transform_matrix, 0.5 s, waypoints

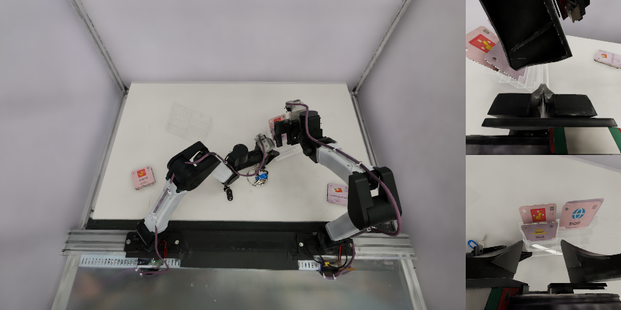R 405 -184 110, 77 30 -57, 36 -93 -1, 85. L 354 -153 41, 42 -90 -7, -91 -42 -2, 0. Camera -179 11 941, 50 2 -87, 2 -100 -1
right matrix: 0.534 0.356 0.767 0.405 0.195 -0.934 0.299 -0.184 0.823 -0.010 -0.568 0.110; gripper: 0.085
left matrix: 0.010 -0.906 0.422 0.354 -0.074 -0.422 -0.904 -0.153 0.997 -0.022 -0.071 0.041; gripper: 0.000

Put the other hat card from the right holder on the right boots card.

right matrix: 0.462 0.373 0.805 0.419 0.190 -0.928 0.321 -0.174 0.867 0.005 -0.499 0.123
left matrix: 0.055 -0.906 0.419 0.352 -0.116 -0.423 -0.899 -0.150 0.992 0.001 -0.128 0.024
